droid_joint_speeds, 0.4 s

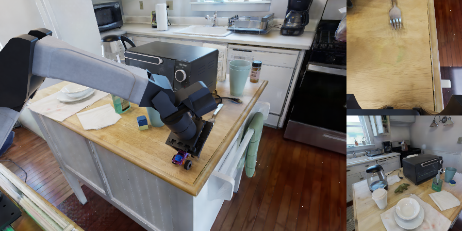R joints -48 133 106 -37 -24 -40, 378 -360 13, 56 -3 -83, -5 -100 0, 53. Camera 7 -555 423, 70 46 -54, 52 -85 -5

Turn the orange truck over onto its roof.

[-0.01, 0.01, 0.01, -0.01, -0.03, -0.03, 0.00]
